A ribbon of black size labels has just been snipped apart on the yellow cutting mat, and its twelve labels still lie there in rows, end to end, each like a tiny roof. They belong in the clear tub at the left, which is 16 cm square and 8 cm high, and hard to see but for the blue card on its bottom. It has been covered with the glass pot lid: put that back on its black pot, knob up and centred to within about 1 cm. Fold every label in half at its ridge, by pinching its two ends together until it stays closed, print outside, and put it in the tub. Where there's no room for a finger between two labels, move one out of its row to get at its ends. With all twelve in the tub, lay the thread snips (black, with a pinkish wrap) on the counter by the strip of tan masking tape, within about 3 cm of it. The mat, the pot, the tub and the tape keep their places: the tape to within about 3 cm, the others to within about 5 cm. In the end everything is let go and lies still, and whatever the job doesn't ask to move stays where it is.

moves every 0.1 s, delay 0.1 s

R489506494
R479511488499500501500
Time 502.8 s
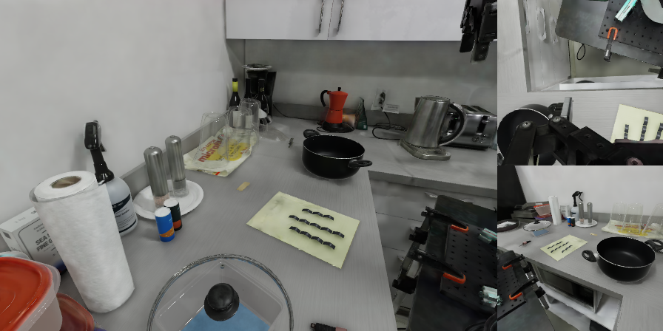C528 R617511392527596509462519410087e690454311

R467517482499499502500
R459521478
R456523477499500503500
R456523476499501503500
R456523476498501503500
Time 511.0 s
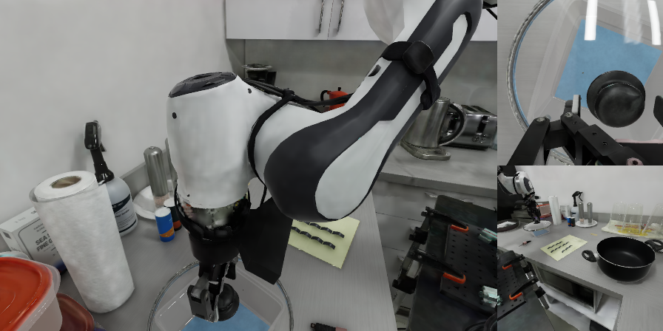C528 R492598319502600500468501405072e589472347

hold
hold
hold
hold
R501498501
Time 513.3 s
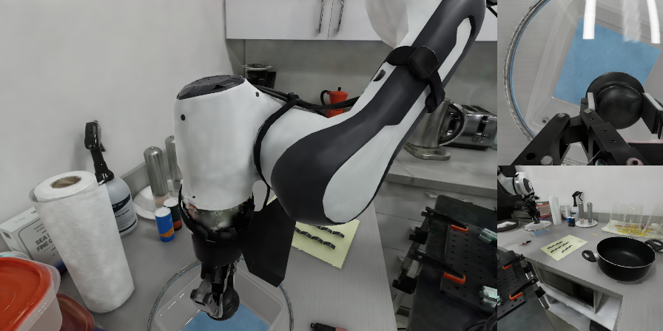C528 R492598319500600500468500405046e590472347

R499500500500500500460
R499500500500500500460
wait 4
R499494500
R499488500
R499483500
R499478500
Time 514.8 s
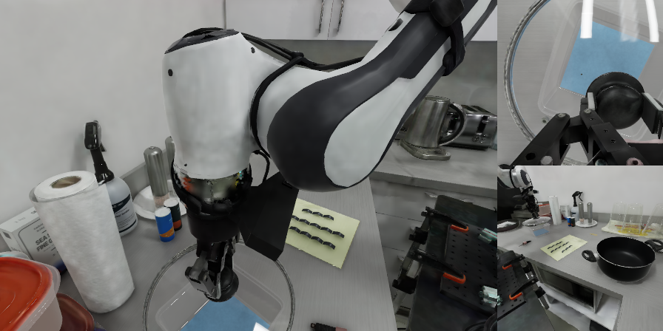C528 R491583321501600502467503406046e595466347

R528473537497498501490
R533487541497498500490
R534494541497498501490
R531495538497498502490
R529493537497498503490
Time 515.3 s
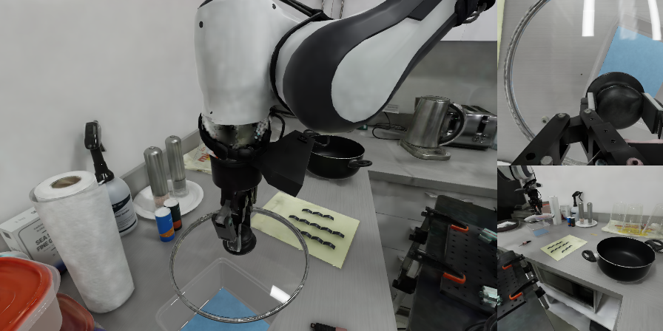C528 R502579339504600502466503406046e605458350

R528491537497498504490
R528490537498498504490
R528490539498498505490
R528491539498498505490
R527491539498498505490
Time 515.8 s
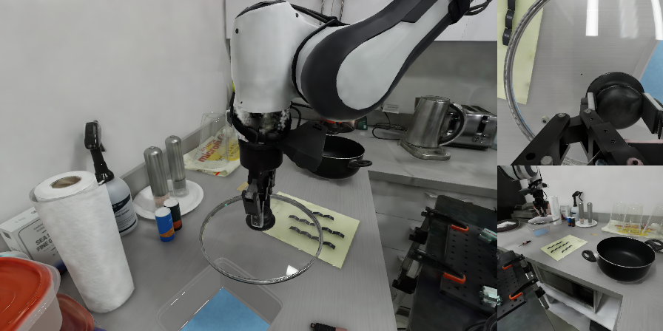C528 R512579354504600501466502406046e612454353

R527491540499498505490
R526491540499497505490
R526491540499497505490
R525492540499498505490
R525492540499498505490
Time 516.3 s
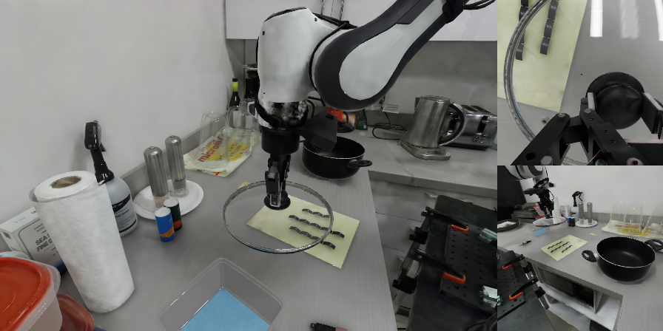C528 R520579368504600500466502406046e617451355

R525492540499498505490
R525492540499498505490
R524492540500498505490
R524492540500498505490
R523492540500498505490
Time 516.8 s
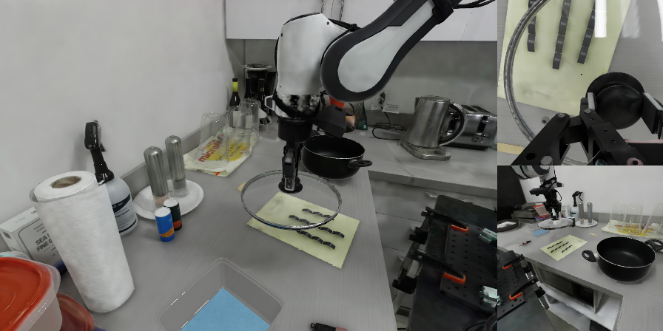C528 R530580384505600500466501406046e622449357

R523492540500498505490
R523492540500498505490
R523493541500498505490
R523493541500498505490
R522493541500498505490
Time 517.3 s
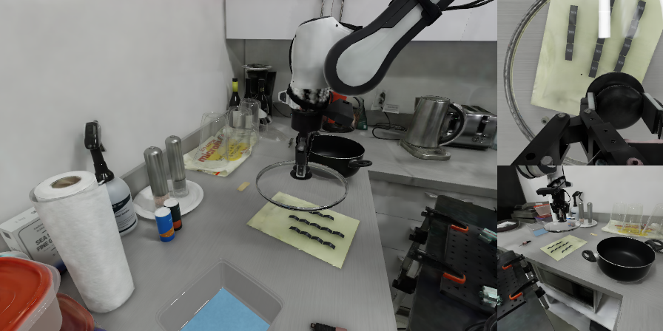C528 R541580401505600499466501406046e626448359

R522493541501498505490
R522493541501498505490
R522493541501498505490
R522493541501498505490
R521493542501498505490
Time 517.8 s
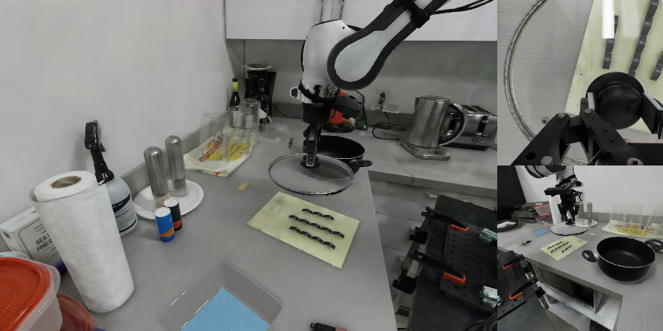C528 R550580415505600499466501406046e628448362

R520493542501498505490
R519493543501498505490
R518494544501498505490
R516494545501498505490
R516496546501498505490
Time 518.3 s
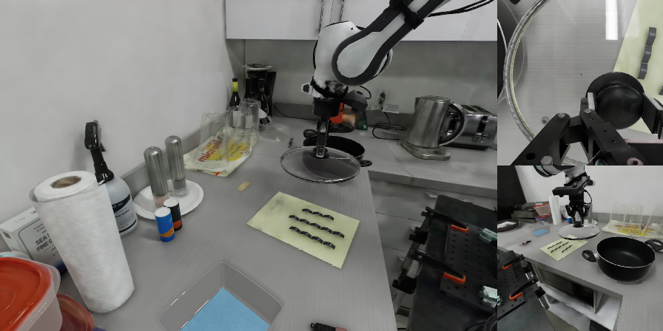C528 R561580430504600499466501406046e631448365

R515498547500498504490
R515499548500498504490
R515500549500498504490
R515501549500497504490
R516500548500497503490
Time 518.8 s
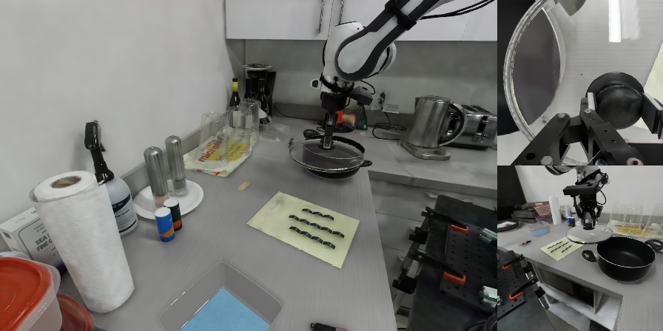C528 R570579446503600500466501406046e632449370

R516500548500498503490
R516500548499498503490
R516500548499498503490
R516500549499498503490
R517500550500498503490
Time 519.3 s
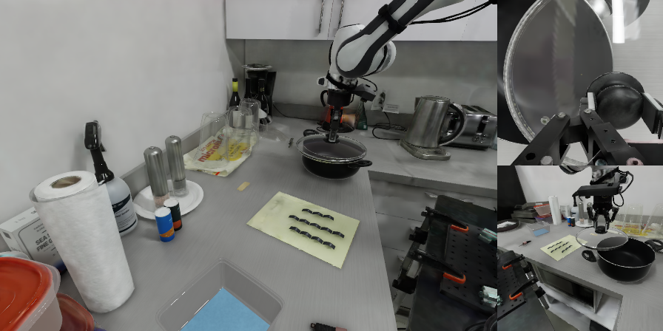C528 R579580461503600500466501406046e632452376

R515500548500498503490
R509500537500498503490
R507500533500498503490
R504499528500498503490
R503499526499498503490
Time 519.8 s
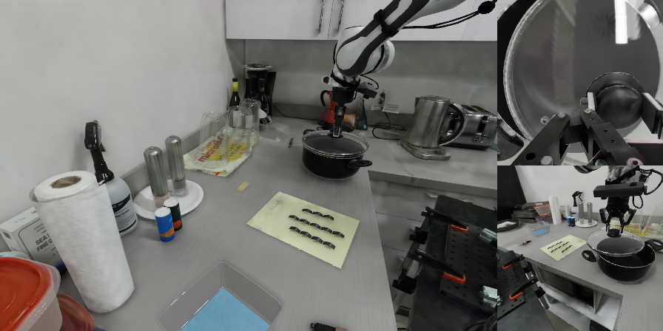C528 R586581473503600500466501406046e632456382

R503498525499498503490
R503499523500498503490
R502499520500498504490
R501499518500498504490
R501499516500498503490
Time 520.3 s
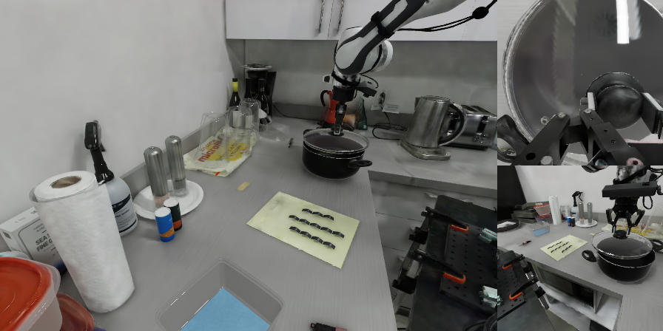C528 R588581479503600500466501406046e632458385

R501498517500498503490
R501498516500498503490
R499498514500498503490
R498498512500498503490
R497498509500498503490
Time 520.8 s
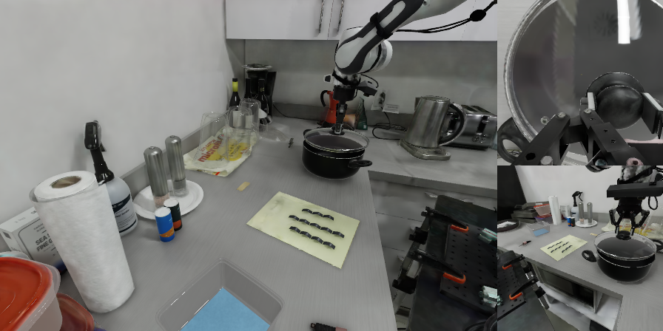C528 R590581481503600499467501406046e633459387

R497498508500498503490
R497498508500498504490
R497498508501498504490
R497498507501499503490
R497499505
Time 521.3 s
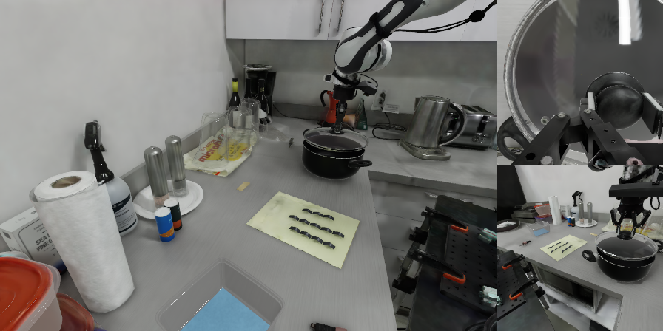C528 R590580483502600499468500405046e633459387

R496500503
R496501501
R498501501
R499501501
hold
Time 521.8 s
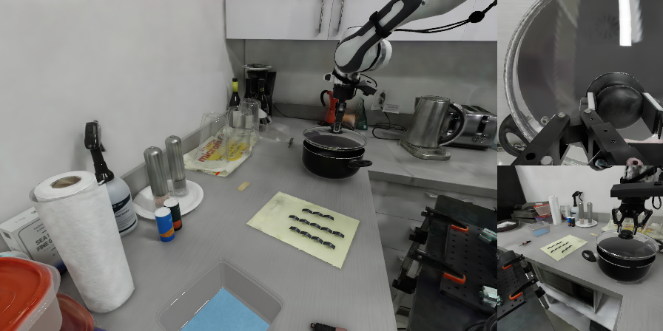C528 R589580483500600500468500405046e633460388

hold
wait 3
R501507499
R502512499
R502516499
R503517499
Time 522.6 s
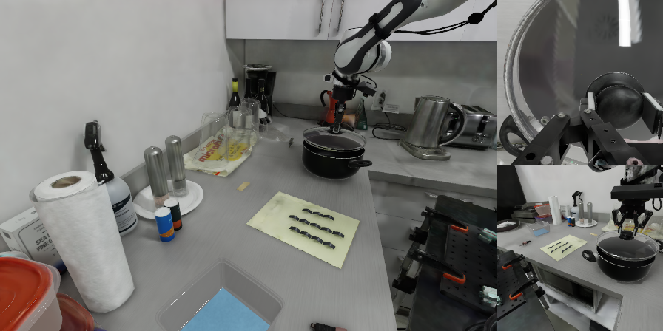C528 R589583484500600500468500405046e633461389

R503515499
R503513498
R503511498
R502510498
R502508498
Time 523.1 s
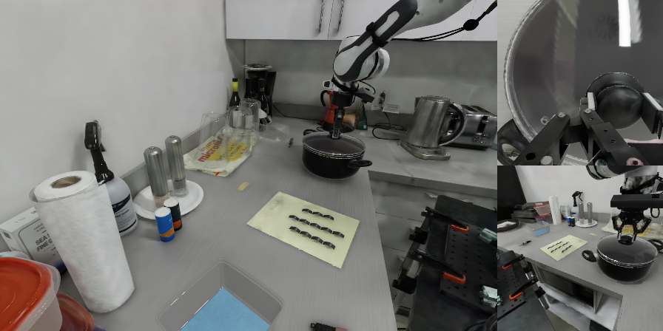C528 R589587484500600500468500405046e632462391

R502506498
R502503498
R502501498
R502500498
R502500498
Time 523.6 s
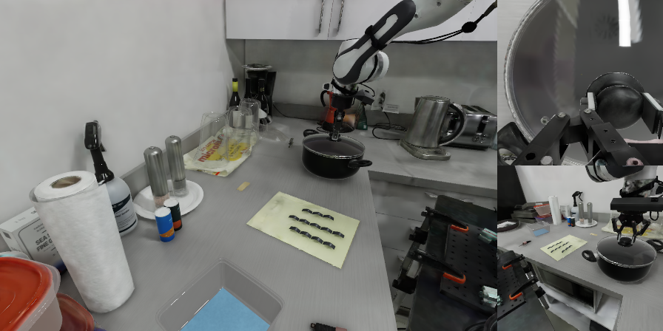C528 R589589484500600500468500405046e632463391

R502500498
R502500499
R502499499
R502499499
R502499499
R502499499
R502499499
R501499499
R501499499500500500519
R501499499500500500519
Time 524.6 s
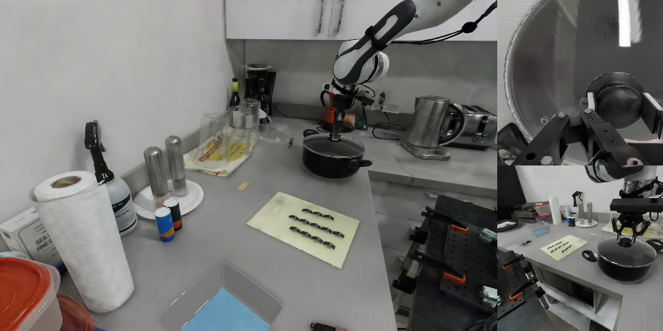C528 R590589484500600500468500405049e632463391

R501499499500500500519
R501500498499500500513
R501504496499500499505
R501507496
R500507497
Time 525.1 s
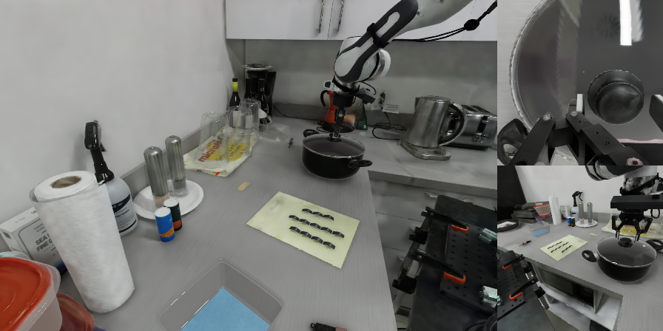C528 R590588484500600501468501405066e632462390

R499505499
R499503501
R498502502
R498502502
R498502502
R498485501
R498468501
R493464488500501500500
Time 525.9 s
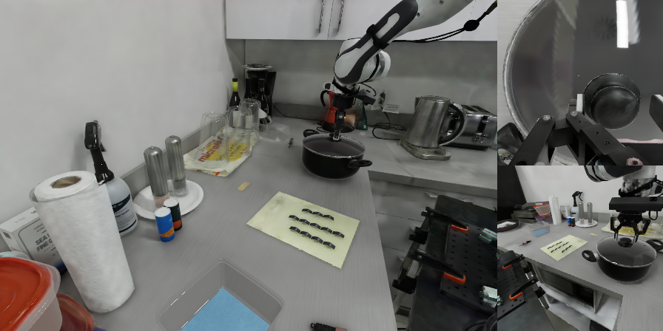C528 R590587483500600500468500405066e632461389

R489464473500503500500
R485475459500504500500
R484487448499505500500
R484495444499505500500
R485498444500506500500
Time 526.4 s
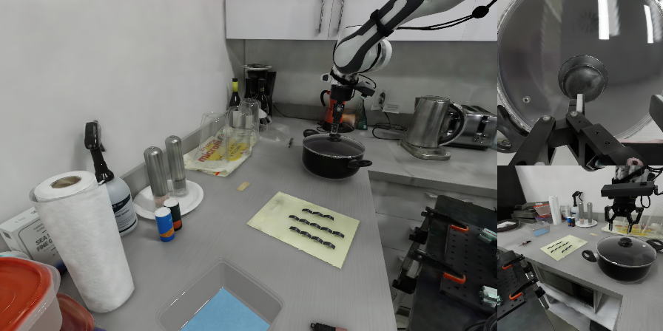C528 R583580473501600499467499406066e632456383

R485498446501506500500
R486497448502506501500
R486497449502506501472
R486499450502506501472
R487500450502505501475
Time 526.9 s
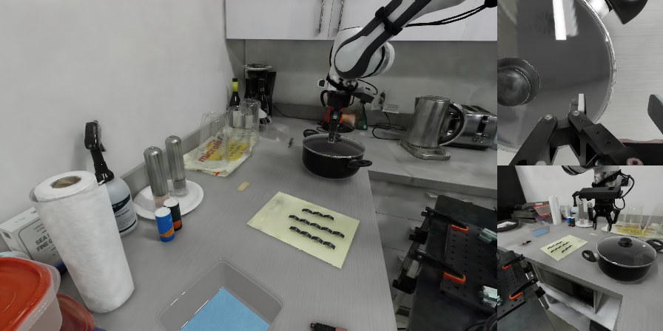C528 R576582455501600498462498408054e632452375

R486501450502505500484
R486502451503506500493
R486502452503506500500
R486502452503505500500
R487502453503505500500
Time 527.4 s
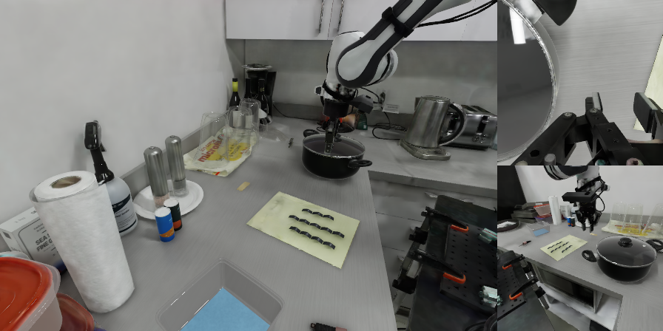C528 R568585438501600497457498410038e631450369

R487502454503505500500
R487502454503505500500
R487502454503505501500
R487503455503505501500
R487503455503505501500
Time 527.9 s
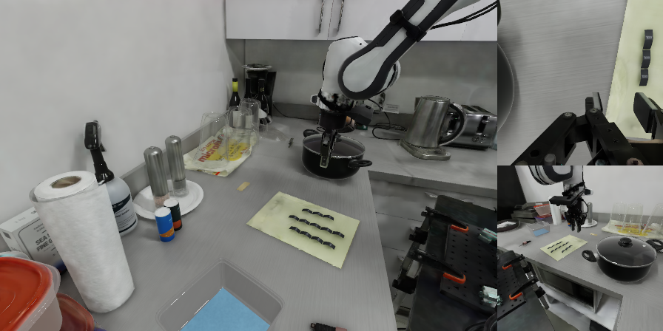C528 R561589421501600497452498412038e629448364

R487503455503505500500
R486502455503505500500
R486502455503505500500
R485502455503505501500
R486503456503505501500
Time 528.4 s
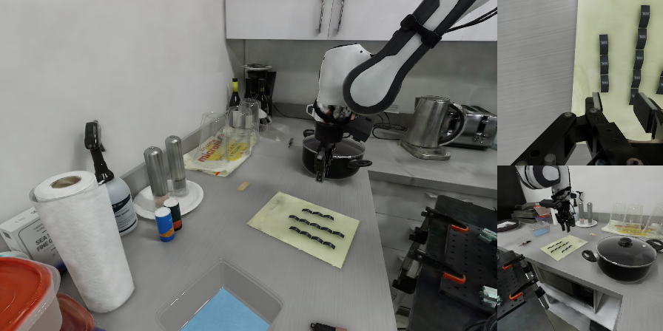C528 R554592402501600497448498415038e627448360

R486505457503505501500
R487506460503504501500
R488506465503504501500
R490506471502503501500
R493505482502503501500
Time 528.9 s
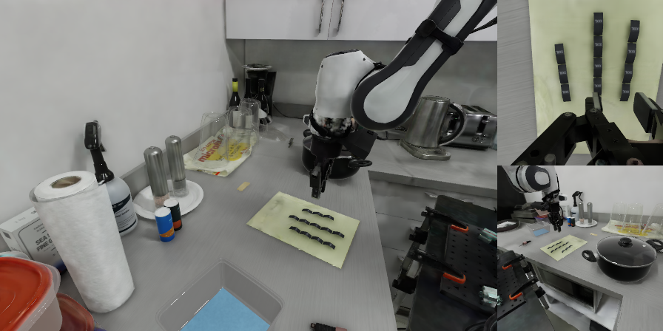C528 R549594388501600498445499417038e625448358

R495507486
R495508489
R495509489
R495509489
R495508490
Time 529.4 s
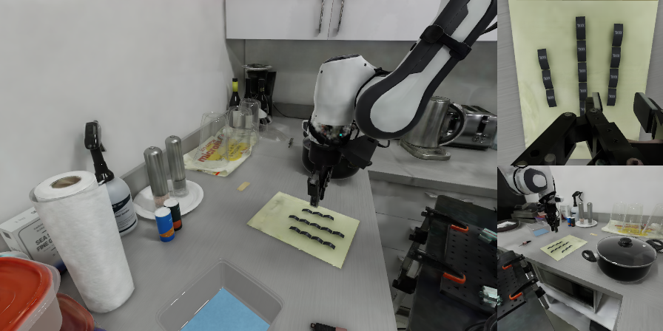C528 R547596384501600499444499417038e623448357

R495507490
R495506491
R495506491
R496504493
R497503495
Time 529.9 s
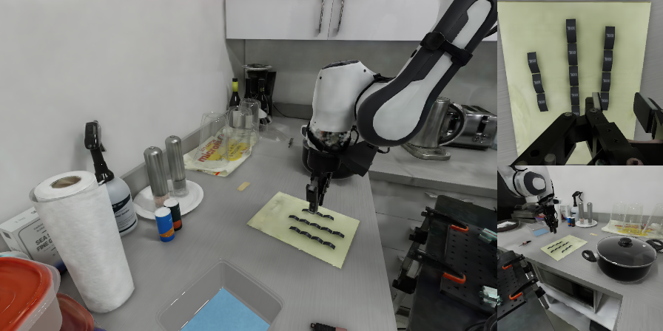C528 R546598381501600499444500417038e621449357

R497502497
R497501498
R498501499
R498501499
hold
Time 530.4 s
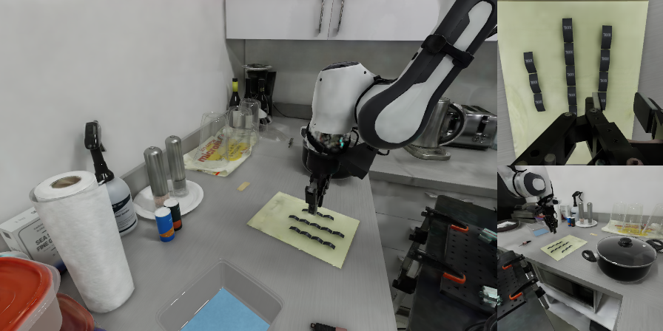C528 R545599380500600500443500418038e621449358

hold
hold
hold
hold
hold
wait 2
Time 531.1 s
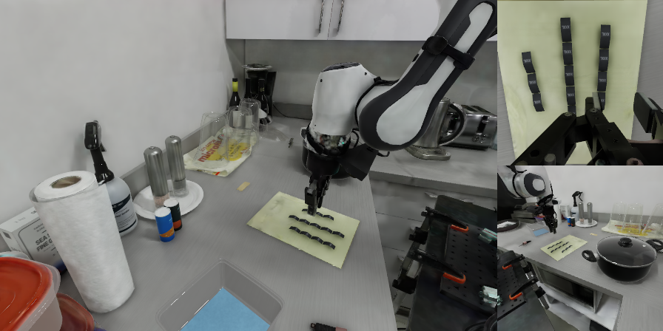C528 R545599380500600500443500418038e621450358

hold
hold
hold
R506513496
R511527493
R513532492
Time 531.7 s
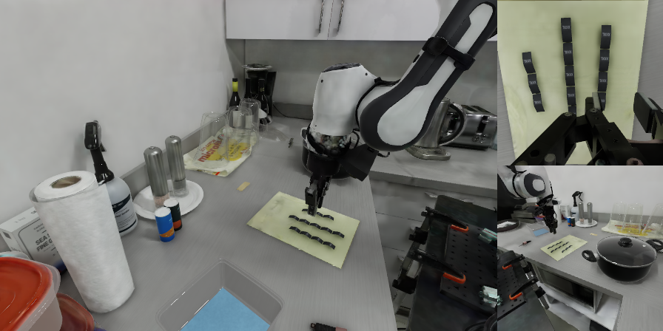C528 R546601380499600500443500417038e620450359

R512538494500501499500
R508537497
R504534498
R501525499
R499521500
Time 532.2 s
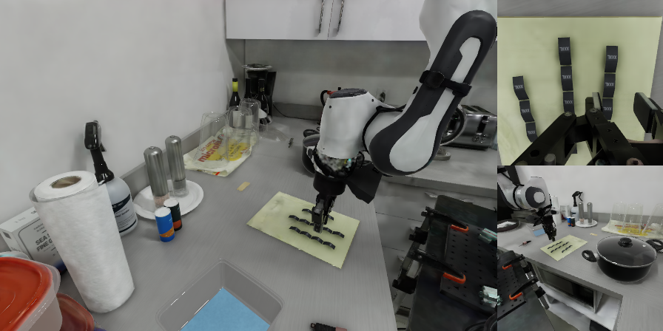C528 R551614377500600499443499418038e613455362

R497517502
R496516504
R495515504
R495515505
R495514505
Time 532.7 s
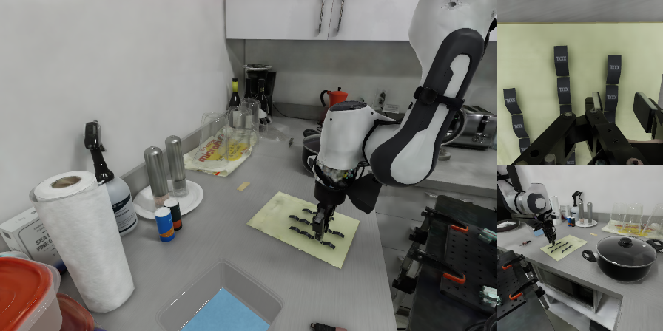C528 R551618376500600499443499418038e609458364

R495514505
R495511504
R495508504
R495505504
R495503505
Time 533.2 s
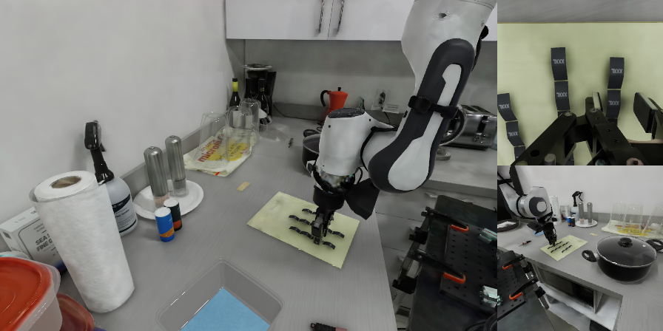C528 R551621376500600499443499418038e607460365

R496502505
R496502504
R498502502
hold
hold
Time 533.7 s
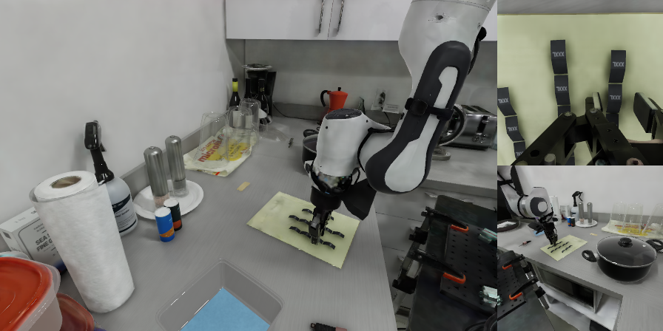C528 R550621377500600500443500418038e606461364

hold
hold
hold
hold
R501500500
R501502500
R501502500
R501502500
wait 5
R500500500500501500462
